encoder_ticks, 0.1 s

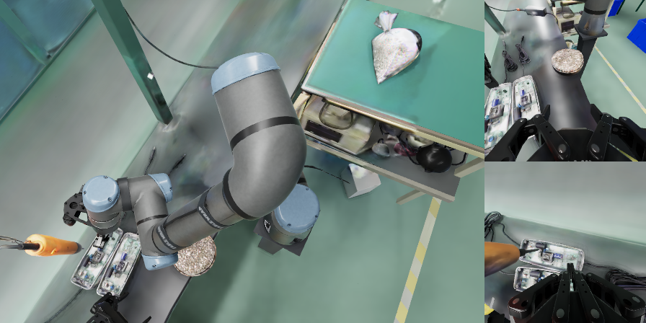R joints -46 -102 -127 -23 95 30, 454 -16 68, 16 28 -95, 27 -93 -23, 4. L joints -74 -73 -145 -72 61 126, 264 106 84, -15 -55 -82, -96 27 0, 87. Camera 49 -90 1073, 15 -29 -95, -89 -46 0
1530,886,607,1787,3131,2389,4,1209,1222,400,1224,2739,3486,87

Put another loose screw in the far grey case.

1521,855,614,1822,3134,2380,0,1209,1222,400,1224,2739,3486,87
